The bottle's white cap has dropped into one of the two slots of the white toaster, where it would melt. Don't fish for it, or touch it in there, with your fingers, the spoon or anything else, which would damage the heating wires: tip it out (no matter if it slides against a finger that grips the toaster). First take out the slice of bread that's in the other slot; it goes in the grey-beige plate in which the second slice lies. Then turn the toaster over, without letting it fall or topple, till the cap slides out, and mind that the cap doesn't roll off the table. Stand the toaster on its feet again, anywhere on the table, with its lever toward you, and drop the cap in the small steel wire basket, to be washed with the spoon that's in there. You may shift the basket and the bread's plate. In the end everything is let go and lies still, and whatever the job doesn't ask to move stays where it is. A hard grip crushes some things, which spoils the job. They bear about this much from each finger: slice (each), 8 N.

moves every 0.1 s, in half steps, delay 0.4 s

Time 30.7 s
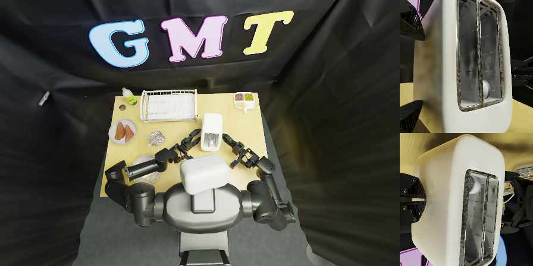C571 R533780349430511571501401516002e598748227 L502781353571512570499599484093e392734265

R452482490520486505500 L525480481518502493500
R453484488516486505500 L525480481516502493500
R457482486510488507500 L531480482510506493500
R459482486512490507500 L531480482510508493500
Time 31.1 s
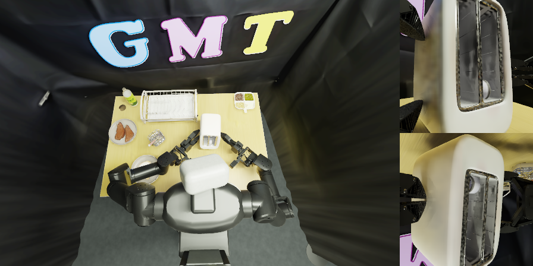C571 R531781351427502569500400503002e598749231 L500780353568503573500600497093e394736264

R457482486516490507500 L529478481516506495500
R456484490516490507500 L529480481516506495500
R458484490516490507500 L529482481516506493500
R458484490516490507500 L527480483516506493500
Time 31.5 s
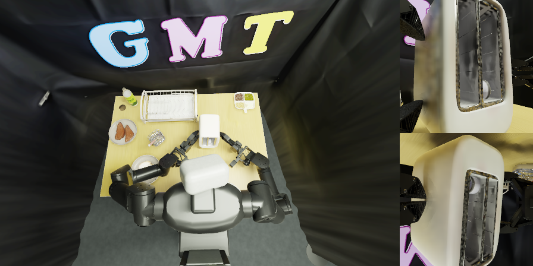C571 R530781351425496566499400493002e597750235 L498780354566495575500600506093e396739263

R458486490518490507500 L527482483518506495500
R458486490522490505500 L527480483522506495500
R460486490524492505500 L527482485524506495500
R462488490516492507500 L529484483518508495500
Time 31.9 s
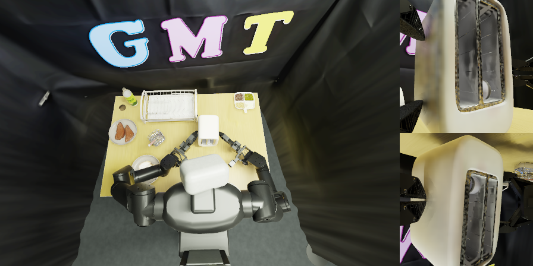C571 R528781352424489564500402482002e595751238 L497780354565487575500599517093e399741263

R463490488518492507500 L529484483520508495500
R464486490526494505500 L531482484526508495500
R466490490520494505500 L531484486522508497500
R469490488512492505500 L533486486514508497500
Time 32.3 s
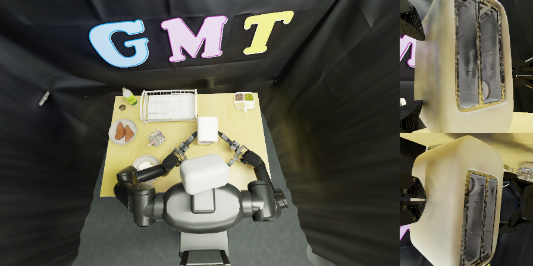C571 R527780353424480561500405469002e593753241 L496780354564477573500595531093e402743264

R469488488506492504500 L533484486508506496500
R469486488504492504500 L533482486504506496500
R467486486502492504500 L531484484502508496500
R467486486502492506500 L531484482502508496500
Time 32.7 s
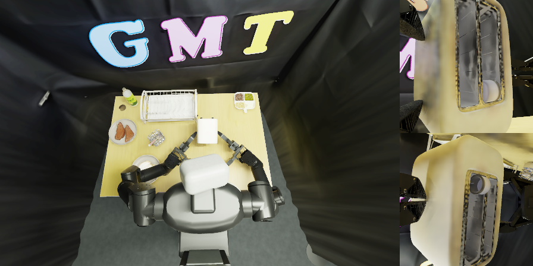C571 R527781353424473559500409458002e591754244 L495780355565469570499591542093e405745265

R469486486502492506500 L531484482502508496500
R469486484502492504500 L531484482502508496500
R467486484502492504500 L531484482502508496500
R467486484502492504500 L531484482502508496500
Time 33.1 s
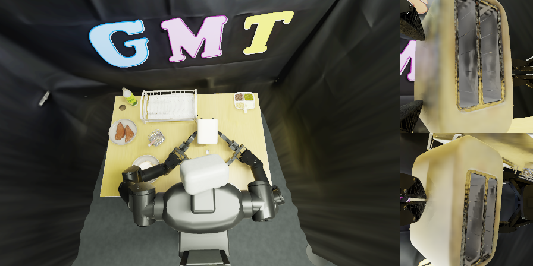C571 R527781354424473559500409458002e591754244 L495780355564468570499591542093e406746265

R469486486502492504500 L531484482502508496500
R469486484498492504500 L533484482498508496500
R471486484494492504500 L535484482494508496500
R475482481486492505500 L541482478486510493500
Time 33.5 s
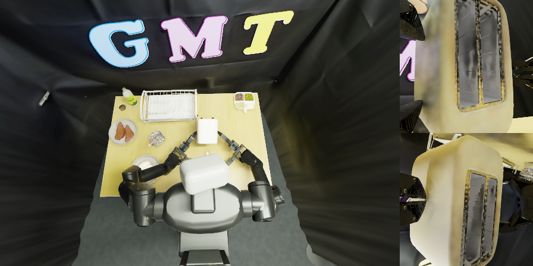C571 R527781354424473559500409458002e591754244 L495780355564468570499591542093e406746265

R479480479478492505500 L545482476478510493500
R485478475474492505500 L553480473470510492500
R487476475470490504500 L558478471468510492500
R489474475470490504500 L562476469468510492500
R491472474472490505500 L564472469468510492500
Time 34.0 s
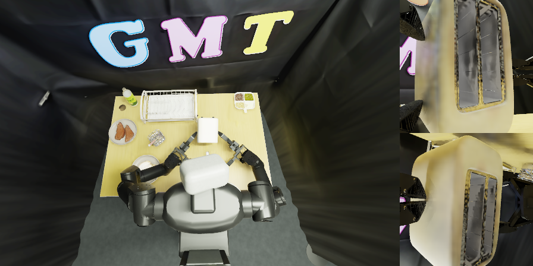C571 R528782354424481562500405470002e594752242 L497781355564477573499595532093e403744264

R489470471472490507500 L561470473468510492500
R485468471470490506500 L559468475468510490500
R485468473470490506500 L559466475470510490500
R485466473472488507500 L561466475470510492500
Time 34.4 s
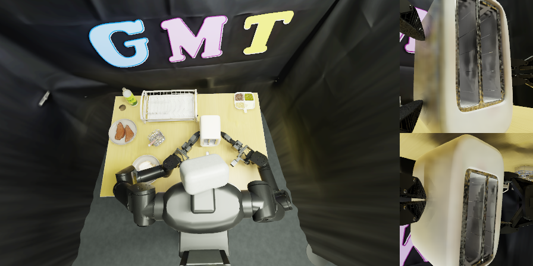C571 R534782352425500566499400498002e600748237 L503782353564498577500600502093e399741263

R485466473472488505500 L561466475468508492500
R485464473474488507500 L561464475468508490500
R487462477474490507500 L563462473470510490500
R489464479472492505500 L565462473470510490500
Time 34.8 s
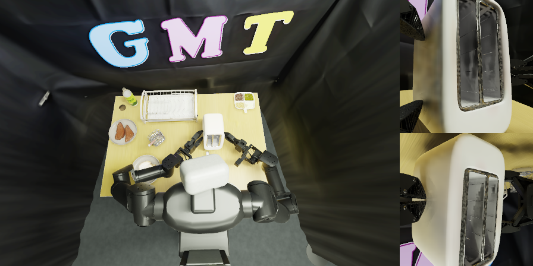C571 R538783351425515564499402521002e605745235 L507783352565515575500598480093e397739264

R489462481472492507500 L565462475468508490500
R489464481472490507500 L565464475468508490500
R489466483472492507500 L565466475468510490500
R489468485472492507500 L565468477468510490500
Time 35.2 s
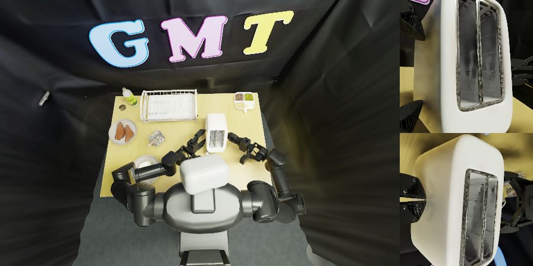C571 R543782349425531558498411545002e611740236 L512783350564533569501590455093e398739266

R487472487474492507500 L561472479470508490500
R487476489476492507500 L561476479472508491500
R487482489478492507500 L559482479474508491500
R486486491480492507500 L559484481476508491500
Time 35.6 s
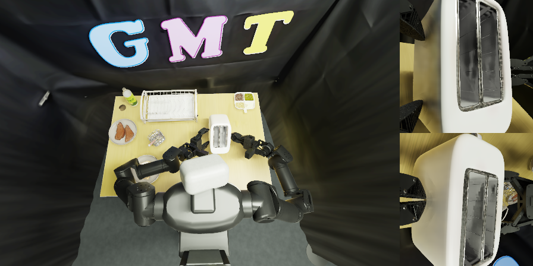C571 R550783347425547546498428570002e617734239 L518784348565552556502572431093e403740271

R486490493478494507500 L557488481476508491500
R486490495478494507500 L555488483476508491500
R482494495480494507500 L551490483476508493500
R482496497480494507500 L549492483474506493500
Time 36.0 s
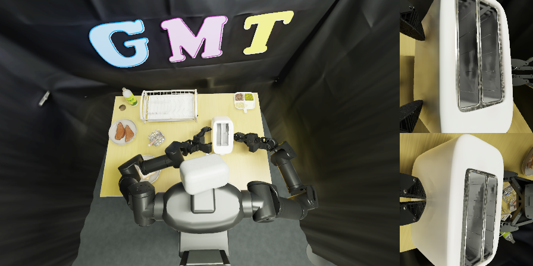C571 R554785346425556535497444583002e620731243 L523787347565562544502557418093e408741276

R478498499478496507500 L545494484474506491500
R476500501478496507500 L541494488476506491500
R472502501478496507500 L535498490476506491500
R472504503478496507500 L535498490476506491500
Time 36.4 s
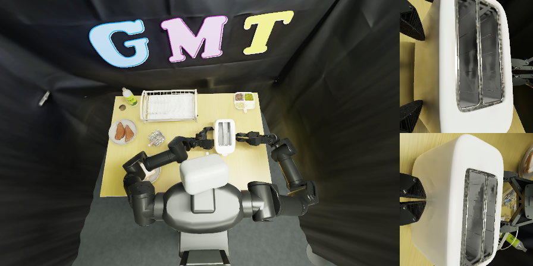C571 R557789345425562524497460591002e620730248 L526791346565569533503541409093e413742279

R470504504482496507500 L530500492478506493500
R470504506482496507500 L530498494478506493500
R470502506486496507500 L530496492484506491500
R472500507492496508500 L530492494488506491500
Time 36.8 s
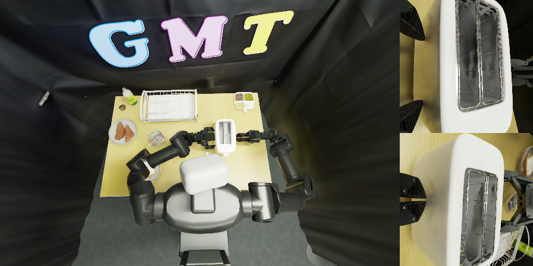C571 R558794345426566512497479598002e618732255 L527796344566573519503522403093e418742282

R474498505496498508500 L530490492494506492500
R476498505500498506500 L528488493498504492500
R478496503 L524490493500504494500
R480498501502498504500 L520494491
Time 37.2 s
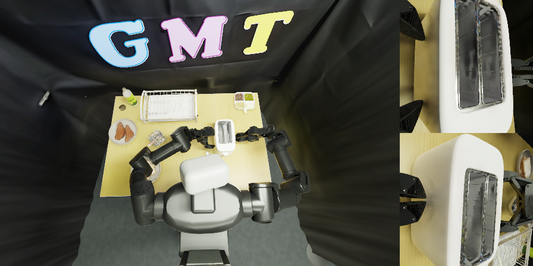C571 R558798345426567503497492600003e614734260 L526801345566575508503508400093e421742285

R488494501 L514492495500502496500
R492492502502498502500 L506492496
R504474502502500502523 L492476498500500498500
R518456503500500502523 L478460499500500500500
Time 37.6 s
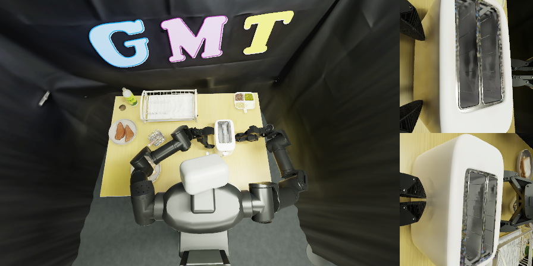C571 R558800345426567502497493600003e613735261 L527802345566575508503508400093e422742285

R528444505502500500540 L468448502
R530442506502500498540 L466440504
R522452503500500500540 L476450503
R514464501500500500540 L482464505
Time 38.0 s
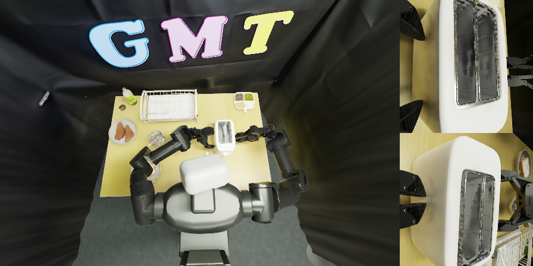C571 R559796345425566502497494600020e615733261 L525799344567574507503507400093e420741285

R506482500500500500535 L490482501
R502494500502500500523 L494492502
R498500500500500500511
hold
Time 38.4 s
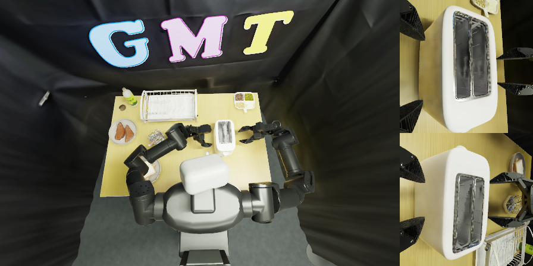C571 R564787346425567502498494600069e618729260 L521789344567574507503507400093e416738286

hold
hold
hold
hold
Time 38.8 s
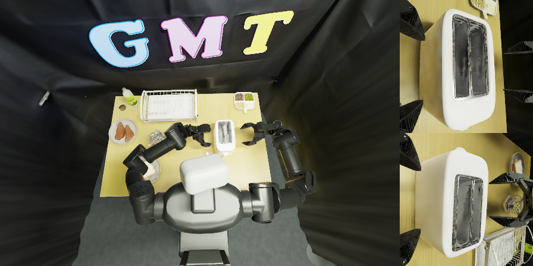C571 R564786346425567503498493600093e619729260 L520788344567574508503508400093e415738286

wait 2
L480546459496504504500e475500481
L442620375488510507500e427496444
L428640340484510507500e415494432
L455584400488504505500e452496459
L489520471
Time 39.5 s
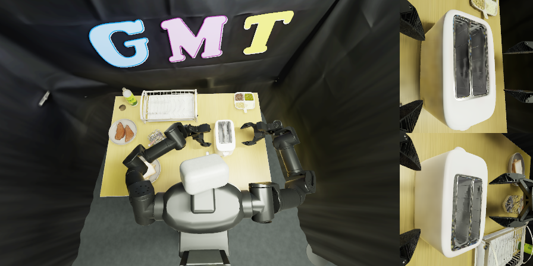C571 R564786346425567503497493600093e619729260 L517794339566575506501507400093e410737282

L502496502
L500498502
hold
hold
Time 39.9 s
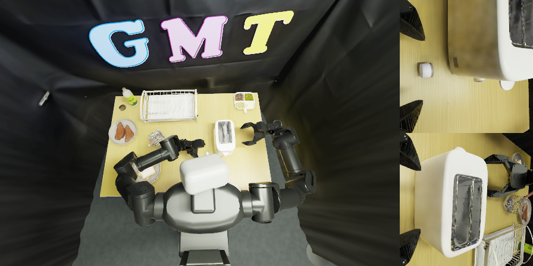C571 R564786346425567503497493600093e619729260 L510808322564577498498500400093e402737276

hold
hold
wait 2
L506522498500500500467
L512540497500500500467
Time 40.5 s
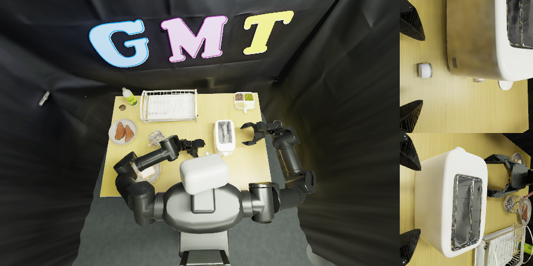C571 R564786346425567503497493600093e619729260 L510808322564577499498500400093e403737276

L514548493498500500464
L514542493498502500479
L512536497500500502487
L514536497500500500493
L510522495500500500460
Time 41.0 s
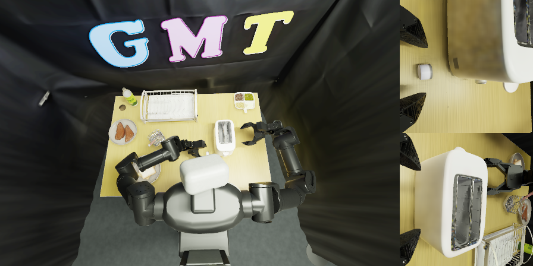C571 R564786346425567503497493600093e619729260 L512813322564576499498500400061e405738276

L502510496498500500460
L502502498500500500469
L502502498500500500480
L502500498500500500480
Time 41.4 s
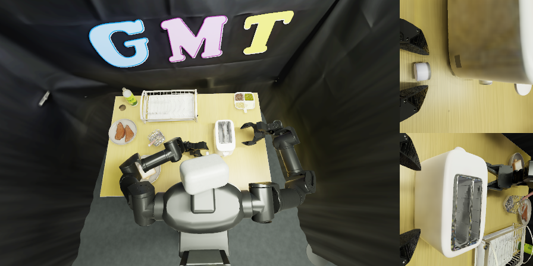C571 R564786346425567503497493600093e619729260 L514819322564577499498501400041e407741276

L502500498500500500480
L500486500
L496472500
L478446509
L459428518
L449420525
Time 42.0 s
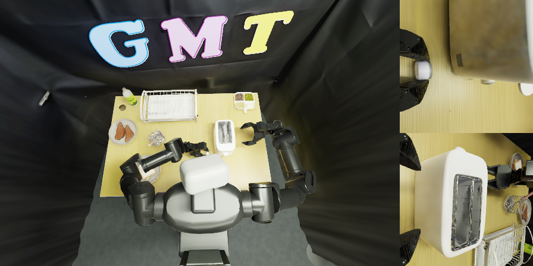C571 R564786346425567503497493600093e619729260 L514818321564577499498500400030e406740276

L447420523
L445420523
L443418523
L443418523
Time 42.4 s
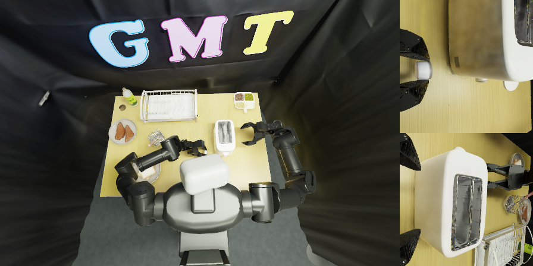C571 R564786346425567503497493600093e619729260 L508807323564577498498500400030e401735276

L443420523
L455436520
L465452516
L482474509
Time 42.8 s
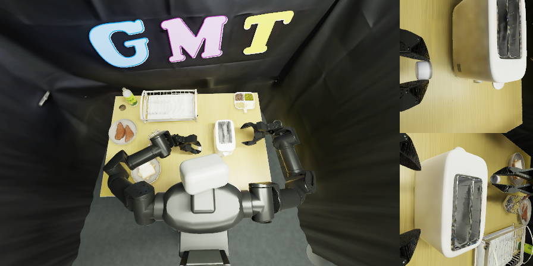C571 R564786346425567503497493600093e619729260 L496789326564577498498499400030e392726275

L492490508
hold
hold
hold
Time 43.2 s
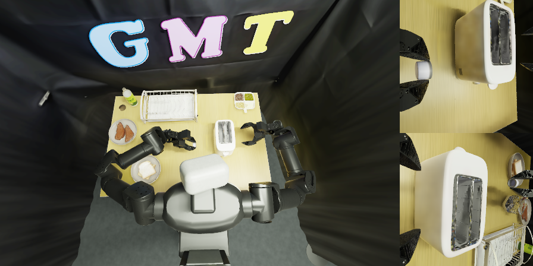C571 R564786346425567503497493600093e619729260 L490781329564577499498501400030e388721274

L483500515e498498498
L445506551504496504490e493498490
L385516592509492511490e485496479
L326526605509490516490e480494469
L275538594505490526490e478492465
L249542561498492534490e480490467
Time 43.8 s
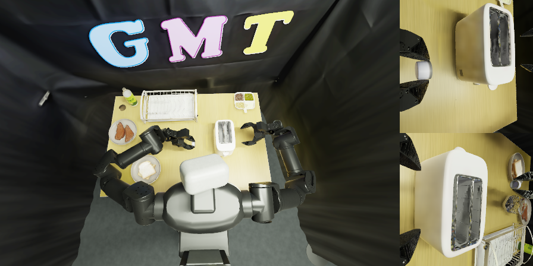C571 R564786346425567503497493600093e619729260 L486781333563577500498502400030e387720273

L252538523492492536490e480490469
L290530495488492531490e483490473
L366518487491494520490e491494484
L446508493498498508490e496498492
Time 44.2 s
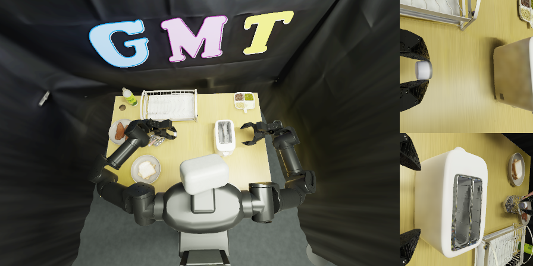C571 R564786346425567503497493600093e619729260 L444787350548587505500506400030e383719268

L488504497
hold
hold
hold
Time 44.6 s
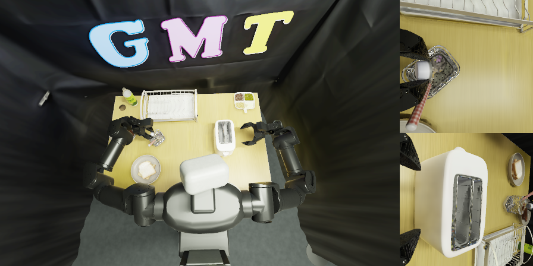C571 R564786346425567503497493600093e619729260 L415791349534594502503501400030e381718264

L500502500500500500516
L500500500500500500516
L500500500500500500514
L500500500500500500506
hold
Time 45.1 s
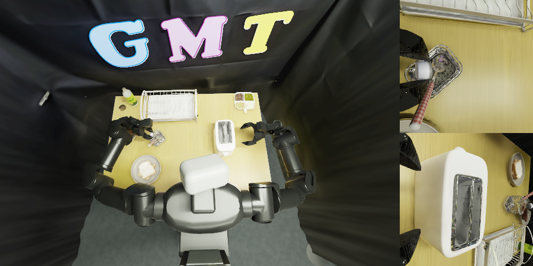C571 R564786346425567503497493600093e619729260 L415791349534594501503500400032e381718264

hold
hold
hold
L500476500
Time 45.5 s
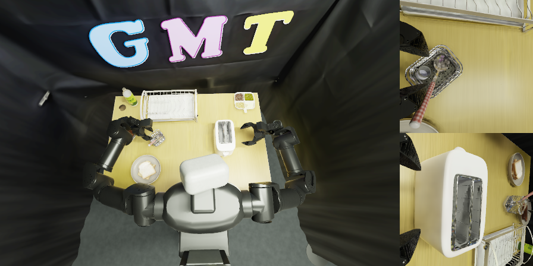C571 R564786346425567503497493600093e619729260 L415791349534594501503500400045e381718264

L500450500
L500414504500500500525
L502392504502500500525
L502428508504500500519
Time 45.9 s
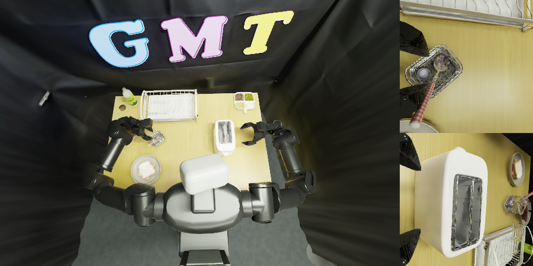C571 R564786346425567503497493600093e619729260 L415789348534594501503500400045e380716264

L500474506502500500507
hold
hold
hold
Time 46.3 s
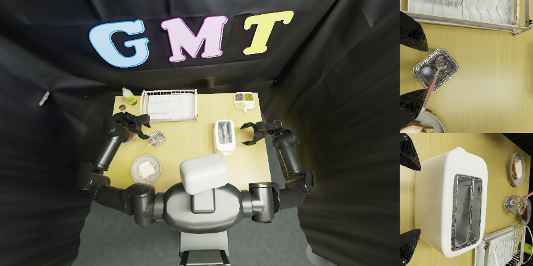C571 R564786346425567503497493600093e619729260 L415774349534594502503501400068e378713264

hold
hold
hold
hold
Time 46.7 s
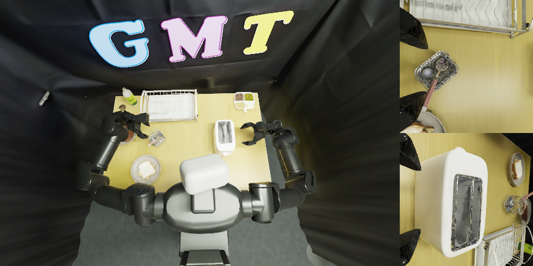C571 R564786346425567503497493600093e619729260 L415774349534594501503500400069e378712264

hold
hold
hold
hold
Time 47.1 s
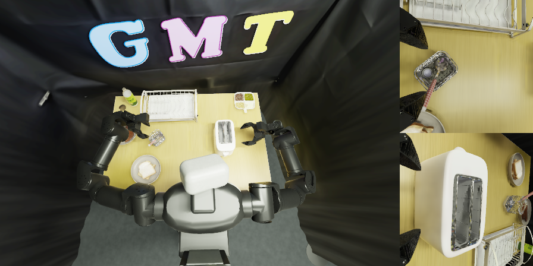C571 R564786346425567503497493600093e619729260 L415774349534594501503500400069e378712264

hold
hold
hold
hold
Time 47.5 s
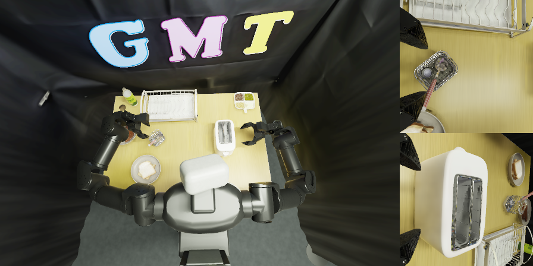C571 R564786346425567503497493600093e619729260 L415774349534594501503500400069e378712264

hold
hold
hold
hold
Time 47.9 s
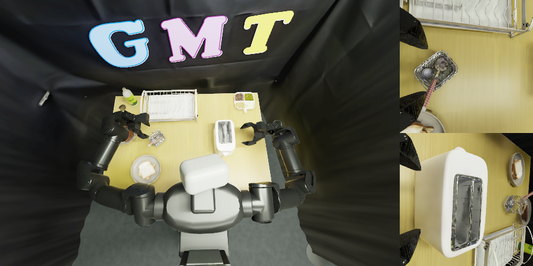C571 R564786346425567503497493600093e619729260 L415774349534594501503500400069e378712264

done
